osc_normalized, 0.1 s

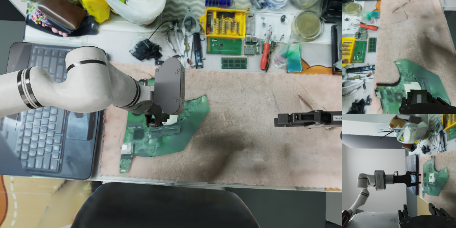R 244 -227 206, -5 98 -21, 1 -21 -98, 53. L 270 16 84, 1 -32 -95, -100 2 -2, 37. Camera 148 5 856, 15 -1 -99, 5 -100 2

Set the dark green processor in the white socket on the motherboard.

[0.000, 0.000, 0.000, 0.000, 0.000, 0.000, -0.73, 0.010, 0.024, -0.059, 0.155, 0.007, -0.013, 0.01]
